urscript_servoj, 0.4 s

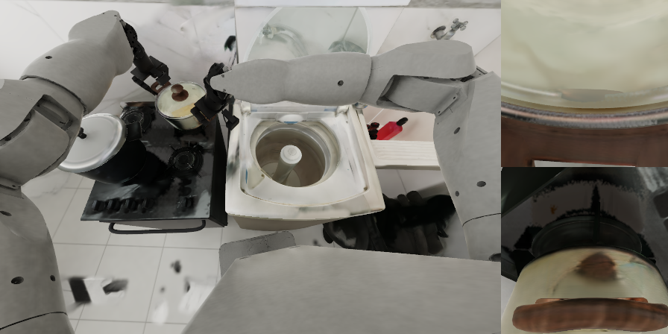R joints -84 -25 96 93 64 43 37, 628 118 92, 37 34 -86, -68 73 0, 87. L joints 83 31 -89 -41 -11 -36 73, 830 313 74, 11 -4 -99, -67 73 -11, 81. Torso joints -357. Base. Head -12 66. Camera 173 45 555, 41 -8 -91, -18 -98 1
servoj([-1.4689, -0.4372, 1.6797, 1.6308, 1.1208, 0.7577, 0.6534]) # right
rq_move(8) # right
servoj([1.4461, 0.5424, -1.5598, -0.7130, -0.1901, -0.6304, 1.2695]) # left
rq_move(26) # left
set_torso([-0.357])
set_base([0.000, 0.000, 0.0000])
set_head([-0.2046, 1.1574])

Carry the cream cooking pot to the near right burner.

servoj([-1.4605, -0.4195, 1.6848, 1.6010, 1.1390, 0.7553, 0.6354]) # right
rq_move(2) # right
rq_move(141) # left
set_base([0.000, 0.000, 0.0006])
